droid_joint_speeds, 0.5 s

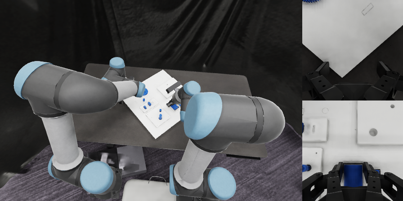R joints -183 -77 136 -165 -76 -42, 467 -81 46, 27 22 -94, 66 -76 1, 36. L joints -196 -68 117 -132 -92 76, 505 238 18, -12 1 -99, -99 4 12, 85. Camera -87 49 963, 52 0 -85, 4 -100 3

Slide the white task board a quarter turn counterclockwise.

[-0.04, 0.02, -0.06, 0.10, 0.05, -0.22, 1.00, -0.01, -0.08, 0.14, -0.05, -0.02, -0.20, 0.00]
